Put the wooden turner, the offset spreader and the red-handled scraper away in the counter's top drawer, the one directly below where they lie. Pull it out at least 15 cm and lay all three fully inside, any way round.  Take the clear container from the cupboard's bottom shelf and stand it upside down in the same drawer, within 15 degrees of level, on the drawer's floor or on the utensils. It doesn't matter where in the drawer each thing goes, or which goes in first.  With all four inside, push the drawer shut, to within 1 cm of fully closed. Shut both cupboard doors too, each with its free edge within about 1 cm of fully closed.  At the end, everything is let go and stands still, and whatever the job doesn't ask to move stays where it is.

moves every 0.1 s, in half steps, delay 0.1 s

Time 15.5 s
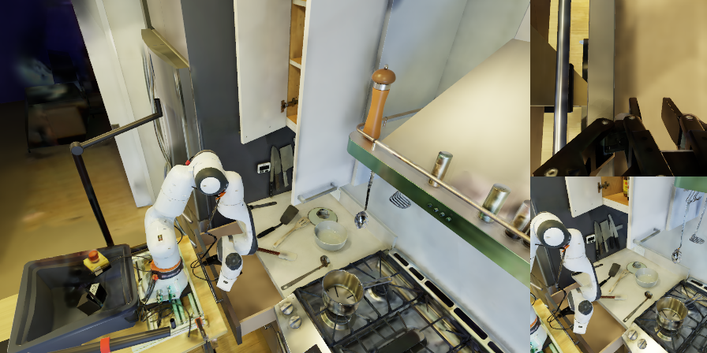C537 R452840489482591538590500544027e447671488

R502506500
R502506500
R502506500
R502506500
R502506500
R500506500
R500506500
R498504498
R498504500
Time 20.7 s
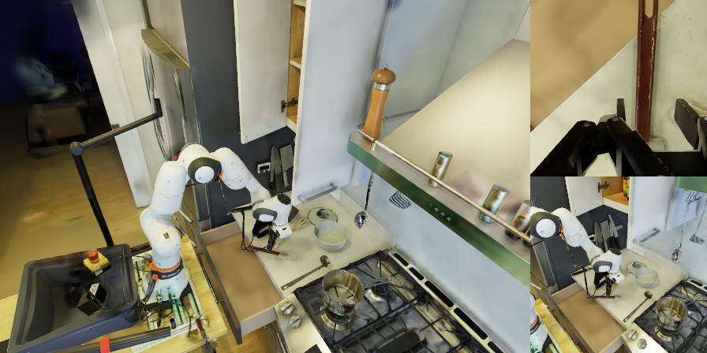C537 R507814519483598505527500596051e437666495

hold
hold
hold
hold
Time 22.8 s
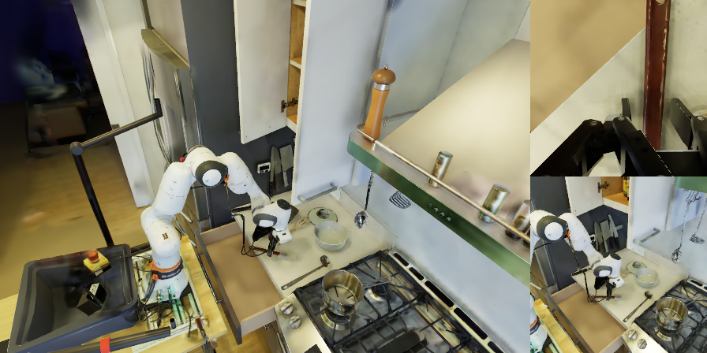C537 R507823518483599503529502596041e442670498

R498506504502502500461
R496508502502502500471
R494486500502502502480
R494464500502502502482
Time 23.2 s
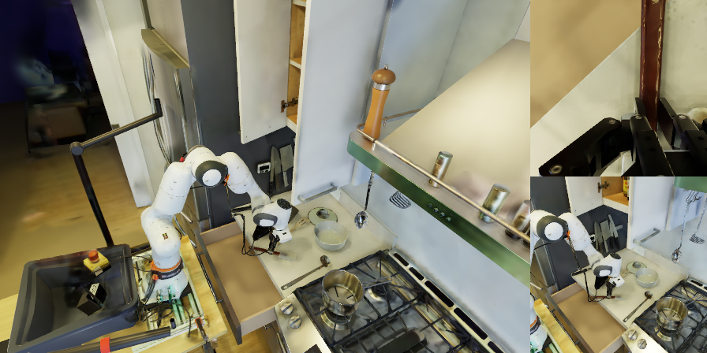C537 R508823519484599503528501596018e442670497

R488430500502502502482
R482396501502502502482
R474368503
R466354503
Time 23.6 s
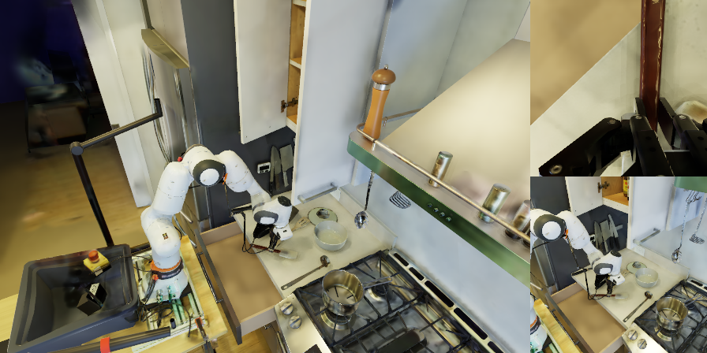C537 R509817519484599503529501596018e440668496

R460388501
R460426497
R462464493
R468486491
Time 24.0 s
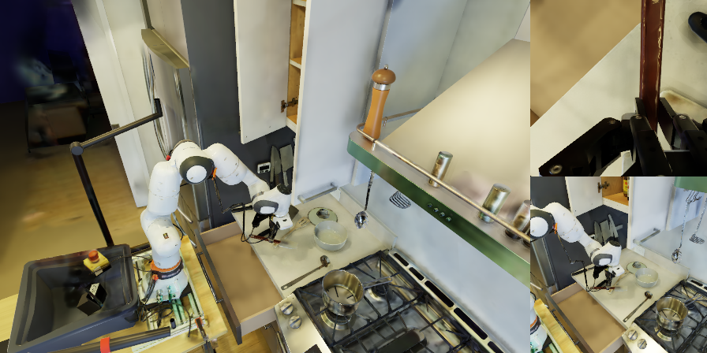C537 R508802521485599505530500595018e431661491

R474494493
R478492495
R482490497
R488488500
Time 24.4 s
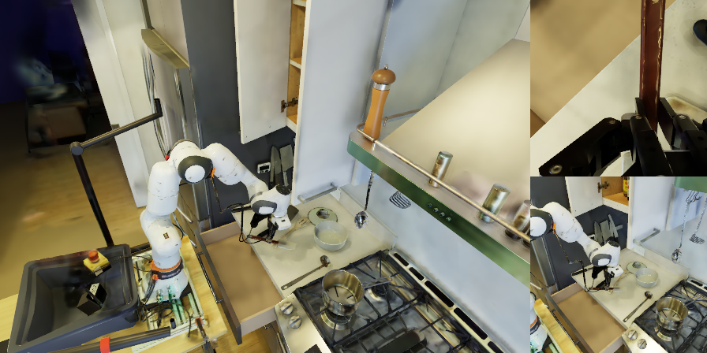C537 R506802520483599504530501596018e430660490

R492488500
R496492500
hold
hold
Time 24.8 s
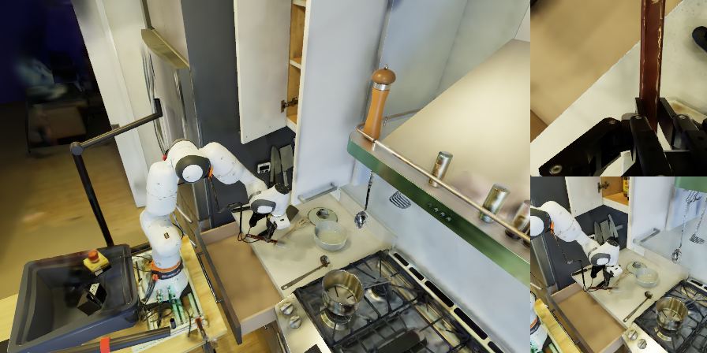C537 R504800520483598504529501596018e428659490

R502504500
R502504502
R504504502
R504504502
R504504502
R504504502
R504504502
R504504502
R504504502
R504504502
R504504502
R504502502
R504502502
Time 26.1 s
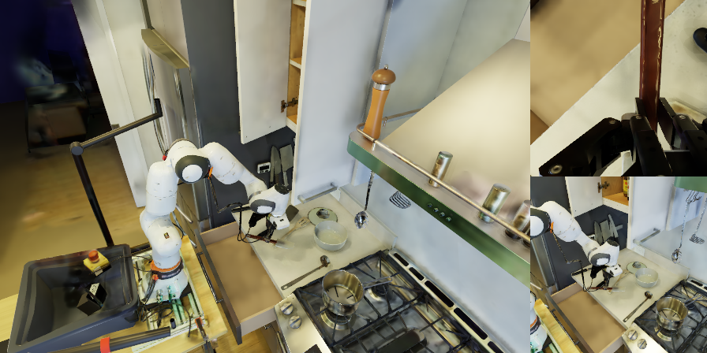C537 R504801519483598504530501596018e428659489

R504500502
R504500502
hold
hold
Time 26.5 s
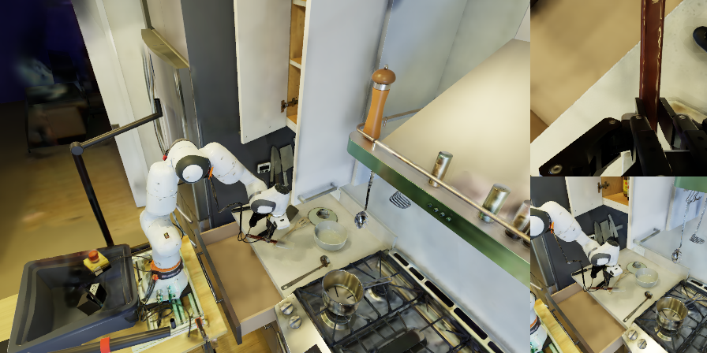C537 R504801520483598504530501596018e429659490

hold
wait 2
R479500479504516502490
R459500457506530506490
R457498457506530506490
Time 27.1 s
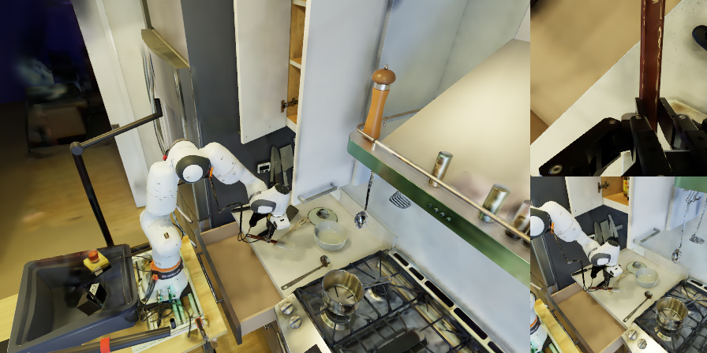C537 R504801519482598505532501595018e429659489

R446492442508536506490
R436486438510542504490
R443482452510534502490
R436480446512538502490
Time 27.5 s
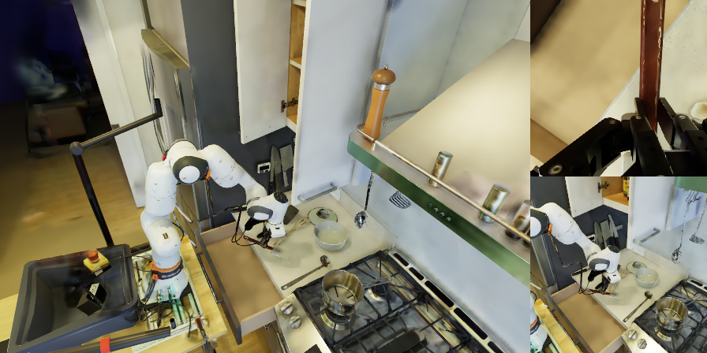C537 R498803511479597509548502588018e427658486

R430480444512544504490
R439482456510536502490
R436482448512540504490
R432482444512544504490
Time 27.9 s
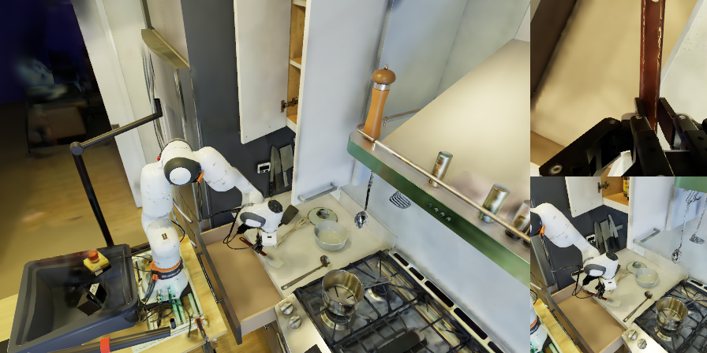C537 R491802504478596516563501578018e423655481

R443484456510536502490
R438488450510540502490
R432492448510544504490
R441492458510536502490
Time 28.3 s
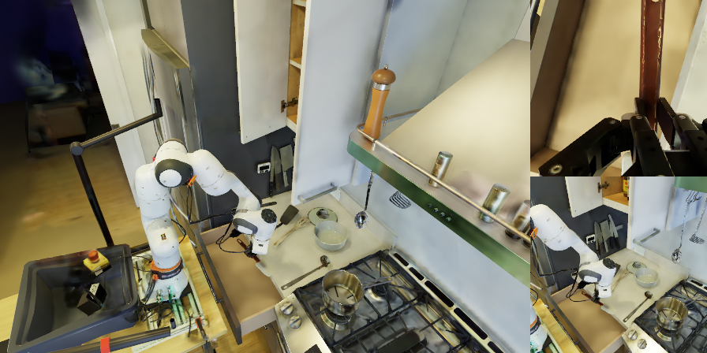C537 R484802496478595522576502565018e418653477

R443512458508534502490
R445530462506532504490
R445546464504530504490
R453566468500522504490
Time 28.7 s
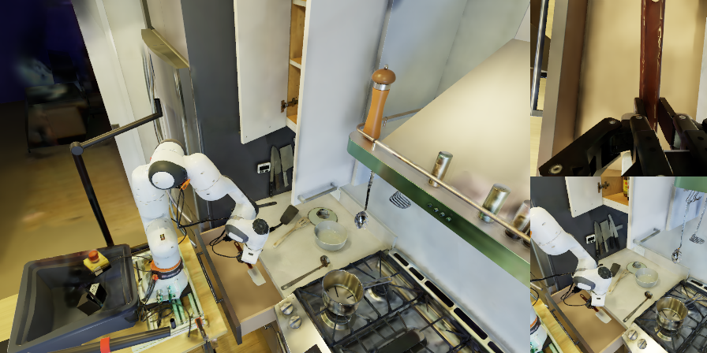C537 R477805490480594528586503551018e417652474

R465584475498512504490
R473598477496504506490
R483584483494500504490
R488590486494498506490
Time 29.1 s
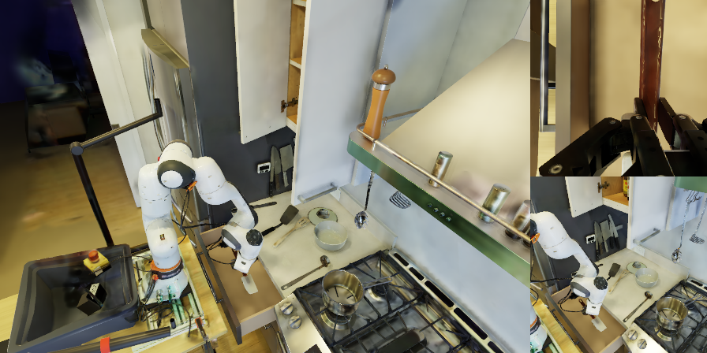C537 R472815487479593530590506544018e424655478

R494592490494498504490
R494600490494498504490
R496584488494498502490
R495588484492496502490
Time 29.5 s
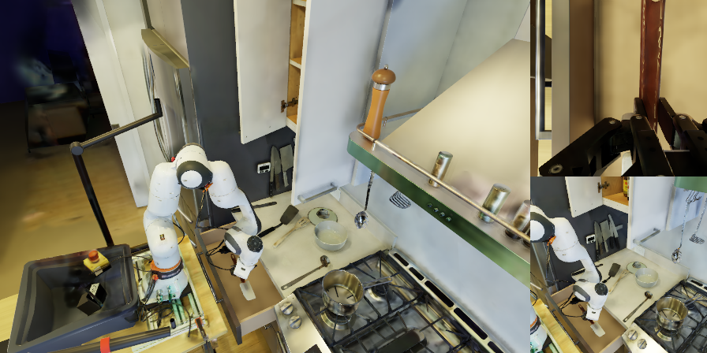C537 R470827487476593527589511543018e436662484

R497592484492498500490
R497598484492498500490
R497582484494498500490
R495586482492496498490
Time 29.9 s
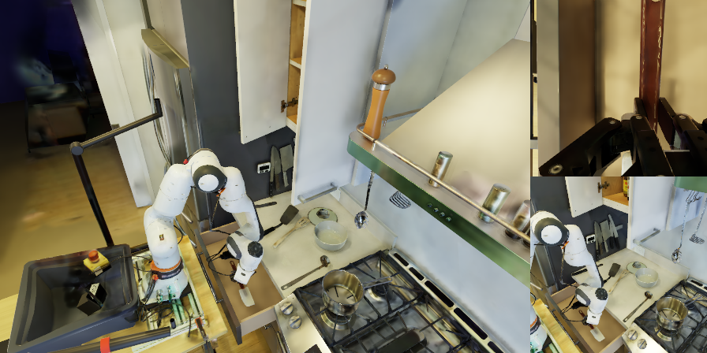C537 R468839486474594522589514543018e446671490

R495590482490496494490
R495594484488496492490
R495582484488496494490
R495574484490496494490
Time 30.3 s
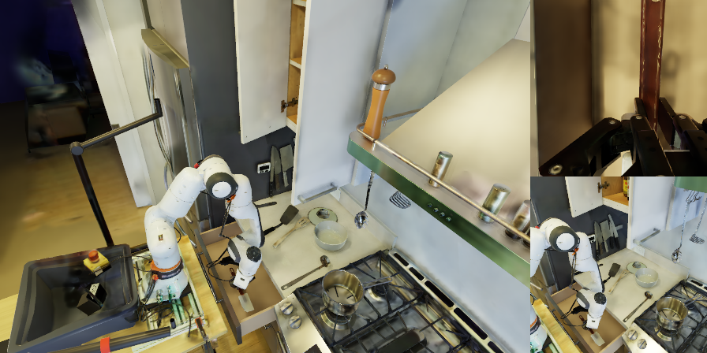C537 R467851485476595517589515543018e455681493

R497562484492498494490
R499552484494498494490
R501544482494498494490
R503532482494498494490
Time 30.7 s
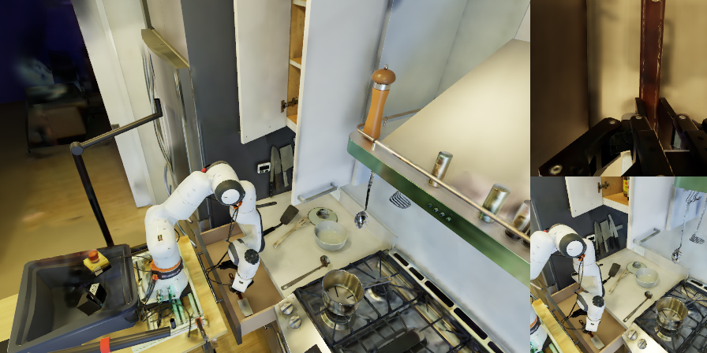C537 R466860485477596513589515543018e460690495

R501526484496498496490
R500522486496498496490
R498520486496498496490
R499518484496498496490
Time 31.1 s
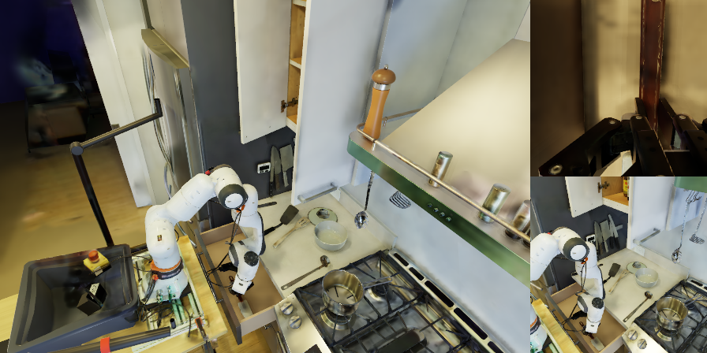C537 R466864484478597512589515543018e463694495

R497518484496496496490
R499514484
R499508484
R501504484
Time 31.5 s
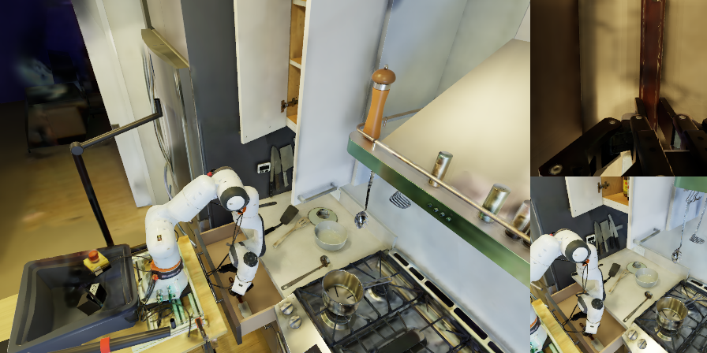C537 R465867484478597511589515543018e464697495

R500500486498498496515
R500498486498498496515
R498498486498498498515
R498498488500498498507
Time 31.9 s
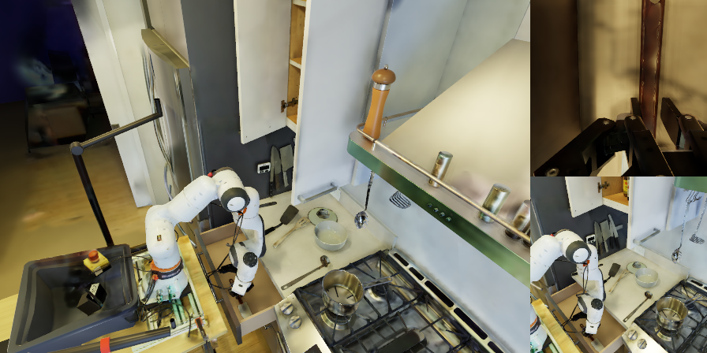C537 R466868484479597510589515544029e465698495

R496498490
R496498494
R496498498
R496498502
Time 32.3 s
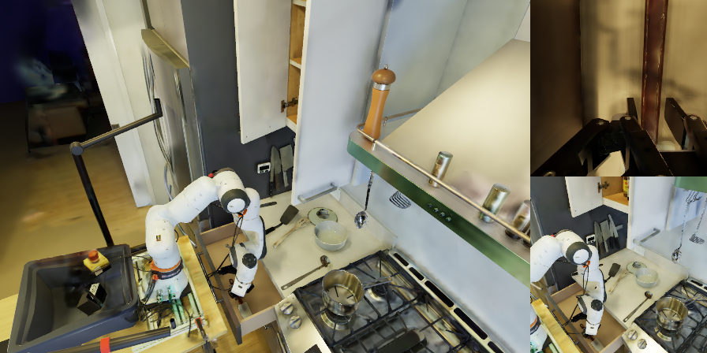C537 R466868482480597510589514544033e465698494

R496498504
R496498502
hold
hold
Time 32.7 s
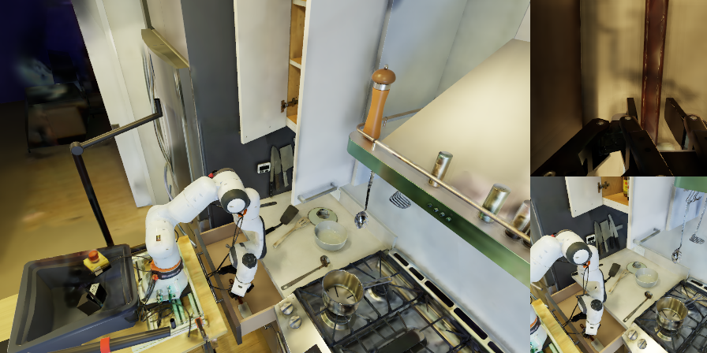C537 R466868483480597510589514544033e465698493

hold
hold
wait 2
R508450504508502504500
R514400508516504509500
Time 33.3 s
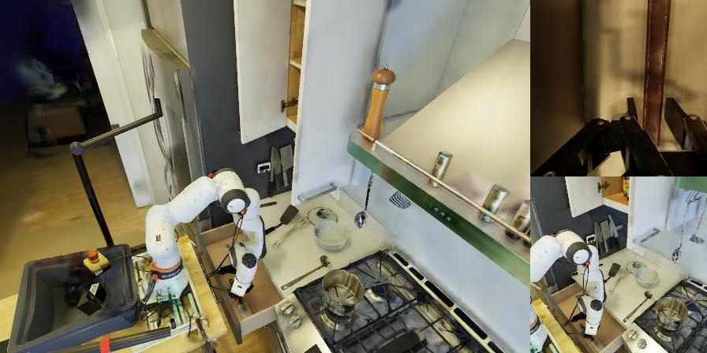C537 R465868482479597510588514544033e465696493

R518354513524504511500
R517318519528506511500
R505348520522506509500
R497344522520504505500
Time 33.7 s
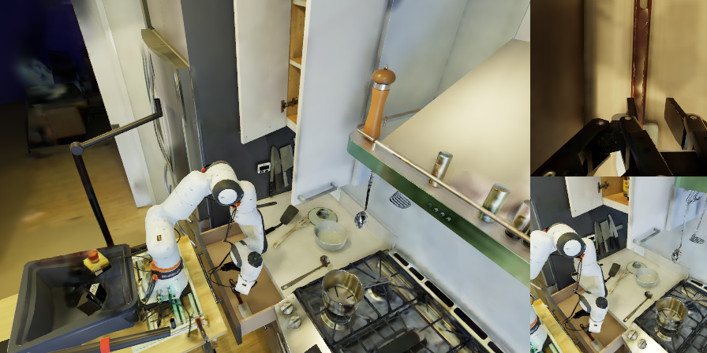C537 R470854482477595518588513545033e458684491

R493344522520504503500
R493332522520502499500
R499318524520502495500
R495356520516502497500
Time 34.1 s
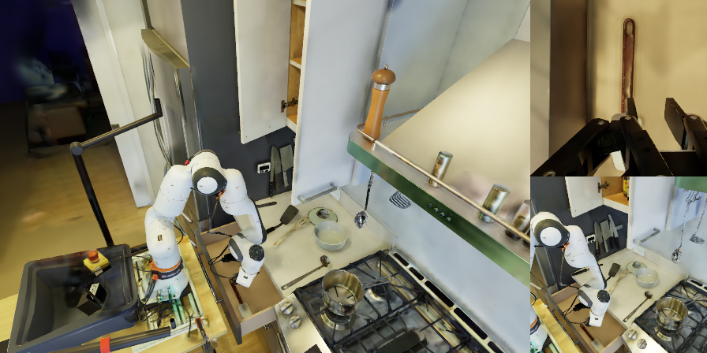C537 R473834484478594527589508545033e444668485

R492364548516494495500
R492374572516484495500
R491404592514476496510
R491430602510474496510
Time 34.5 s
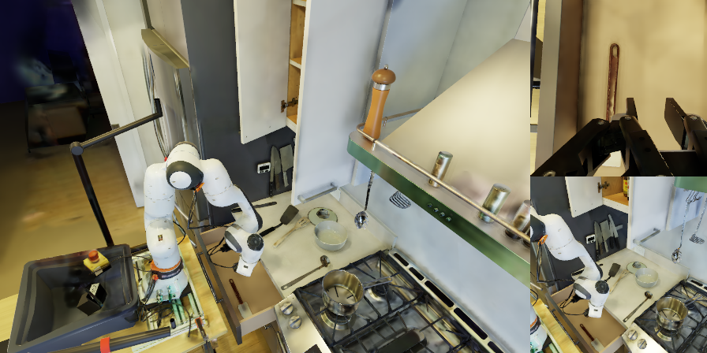C537 R475816490481592534587500549034e427656479

R491456602508472496507
R488476576504476500500
R490484576502476500500
R497488580504476500500
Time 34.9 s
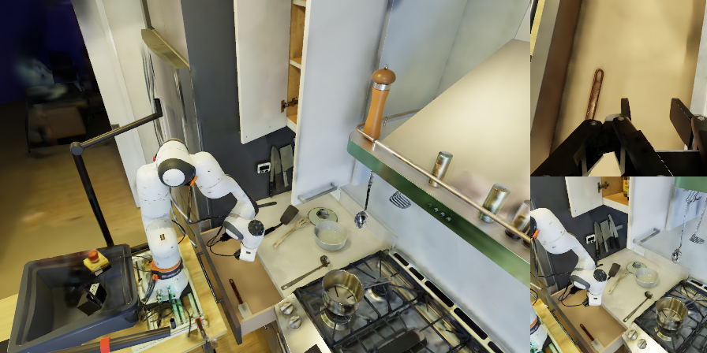C537 R474809504480591536579494560042e420653479

R505486592504472498500
R508488578504476500500
R507492582504474500500
R509496584506474500500
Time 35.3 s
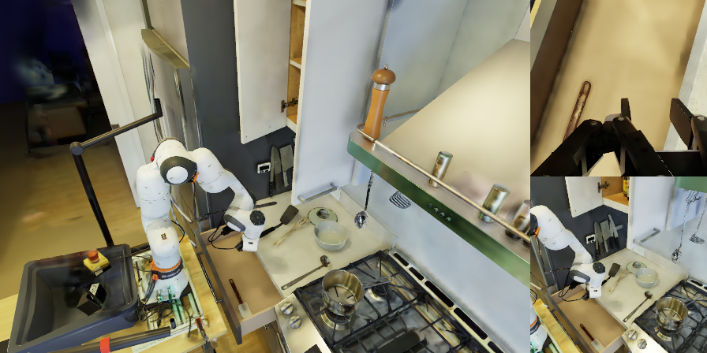C537 R474807516478591534571491570042e419654482

R509498592506470500500
R508502576504474500500
R509502580504474500500
R509502584504472500500
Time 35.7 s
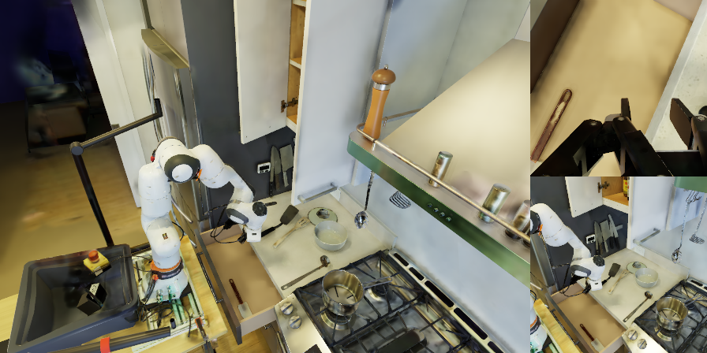C537 R474806528476591534562487578042e420654485

R511502594504468500500
R509502580504472502500
R507504580504472500500
R509504580502470500500
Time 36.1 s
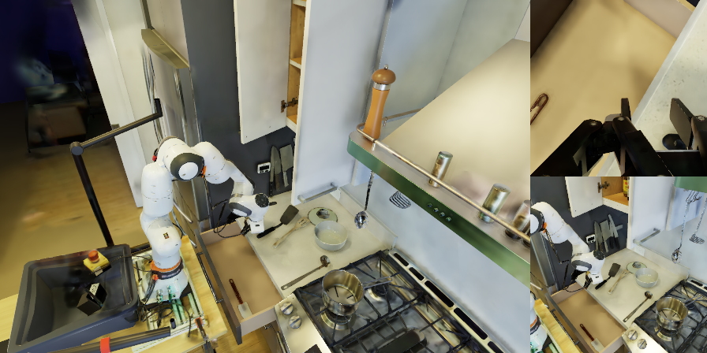C537 R475805541474591534551483584042e422656489

R509504588502466500500
R508504574500472500500
R510506578500470500500
R509506580500468500500
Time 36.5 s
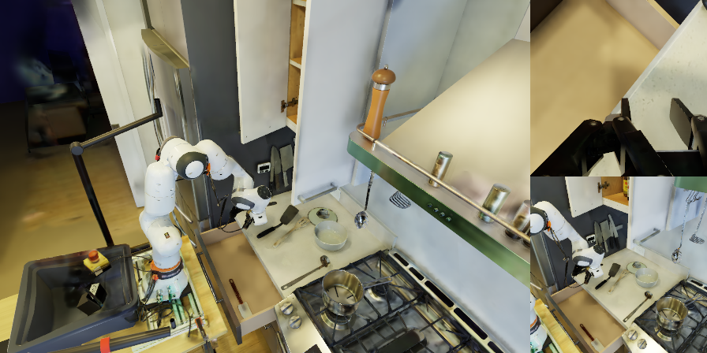C537 R476804553473591533540480590042e424658493

R511504588502466500500
R510506574500472500500
R510508576500470500500
R510508578500468500500
